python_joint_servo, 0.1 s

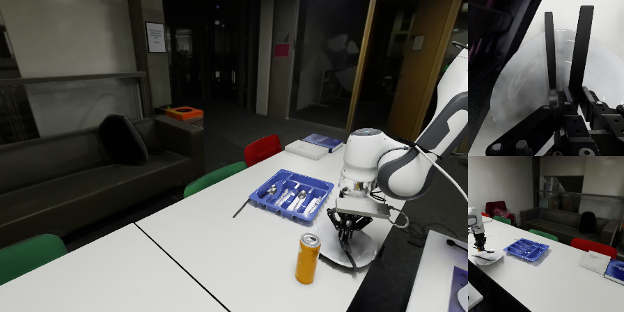R joints 51 -6 -46 -162 -11 157 78, 360 49 97, -1 -1 -100, 88 48 -2, 14. Camera 201 752 634, 62 -68 -39, -74 -68 1
arm.servo_j([0.898, -0.101, -0.801, -2.825, -0.193, 2.737, 1.353])
arm.gripper.move(0.014)

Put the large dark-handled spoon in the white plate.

arm.servo_j([0.947, 0.068, -0.779, -2.796, 0.104, 2.854, 1.146])
arm.gripper.move(0.000)
